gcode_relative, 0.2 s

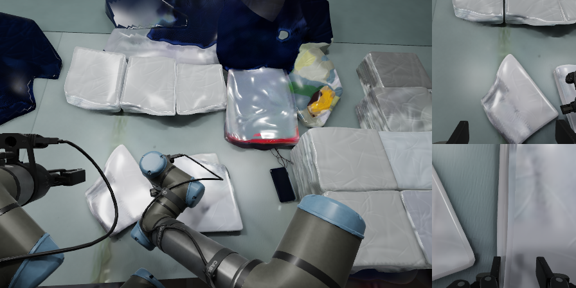R 430 67 63, 2 -14 -99, 21 -97 15, 40. L 379 313 435, 48 0 -88, 0 -100 1, 87. Camera 142 7 1051, 45 -10 -89, -5 -99 9

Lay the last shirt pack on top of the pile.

T1 G91 G1 X0.2 Y0.0 Z7.2 A0.0 B0.0 C0.0 S39.6
